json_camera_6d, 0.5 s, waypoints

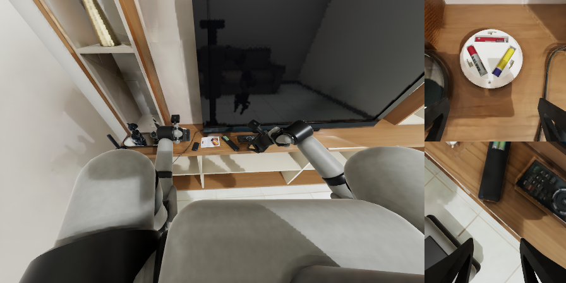R 203 21 618, -40 28 87, 71 -51 48, 46. L -194 -33 718, -3 -1 100, 100 -3 3, 89. Base. Camera 543, -1 -69 -72
{"right": {"position": [0.203, 0.021, 0.618], "rotation": [-0.578, -0.816, 0.000, 0.714, -0.505, 0.485], "gripper": 0.046}, "left": {"position": [-0.194, -0.033, 0.718], "rotation": [-0.032, -0.999, -0.010, 0.999, -0.033, 0.032], "gripper": 0.089}, "base": [0.000, 0.000, 0.000]}

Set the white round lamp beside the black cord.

{"right": {"position": [0.204, 0.020, 0.618], "rotation": [-0.578, -0.816, -0.003, 0.715, -0.507, 0.482], "gripper": 0.046}, "left": {"position": [-0.195, -0.036, 0.724], "rotation": [-0.032, -0.999, -0.011, 0.999, -0.033, 0.041], "gripper": 0.090}, "base": [0.000, 0.000, 0.000]}
